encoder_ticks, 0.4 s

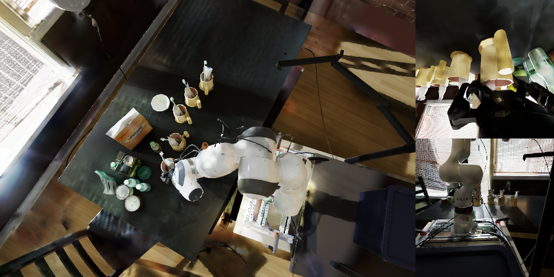R joints -3 25 13 -131 -116 151 141, 576 73 126, 62 -27 -74, 40 92 -1, 81. Camera 321 139 1337, 8 -23 -97, -95 -32 0
2015,2332,2199,557,728,3762,3657,81

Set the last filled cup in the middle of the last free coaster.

1996,2386,2191,606,699,3773,3661,40
